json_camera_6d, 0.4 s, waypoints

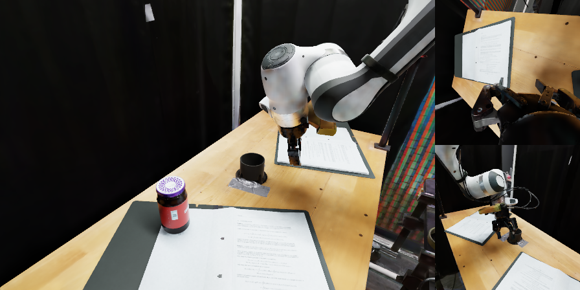R 247 22 708, 36 58 73, -21 81 -54, 88. Camera 474, -1 -87 -50
{"arm": {"position": [0.247, 0.022, 0.708], "rotation": [0.909, -0.039, -0.416, -0.213, 0.812, -0.543], "gripper": 0.088}}

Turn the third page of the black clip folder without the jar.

{"arm": {"position": [0.373, 0.015, 0.756], "rotation": [0.817, -0.024, -0.576, -0.208, 0.920, -0.332], "gripper": 0.088}}
